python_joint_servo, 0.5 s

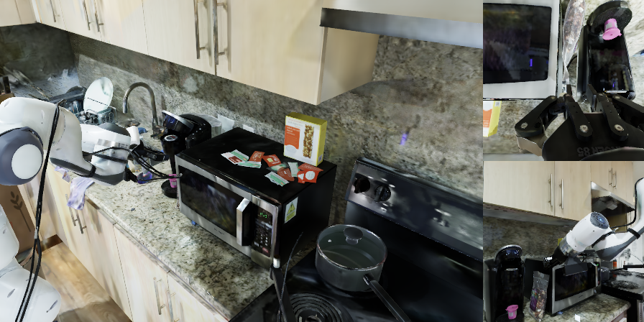R joints -5 -4 9 -127 -88 158 102, 663 36 278, 79 -32 -53, 35 93 -3, 30. Camera -332 -715 925, 80 35 -48, 40 -92 0
arm.servo_j([-0.079, -0.067, 0.160, -2.213, -1.543, 2.762, 1.788])
arm.gripper.move(0.030)

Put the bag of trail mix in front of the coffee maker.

arm.servo_j([-0.092, -0.097, 0.145, -2.255, -1.595, 2.809, 1.851])
